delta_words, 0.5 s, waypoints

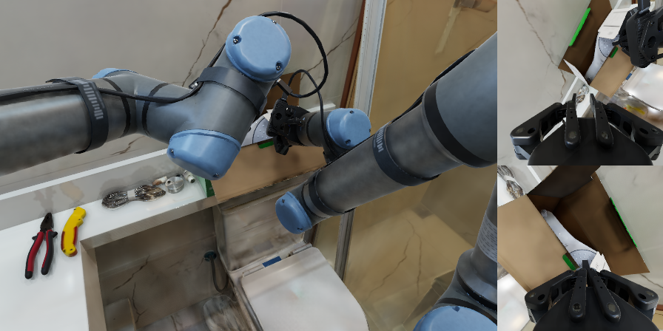R 69 509 709, -40 55 74, 30 -68 67, 0. L -75 370 554, -29 73 62, 72 59 -37, 30. Camera 708, 0 67 74, 100 0 0

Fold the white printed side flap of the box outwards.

R left 2 down 6 away 2 tipaway 0 open 1 L up 1 near 1 ccw 1 close 1
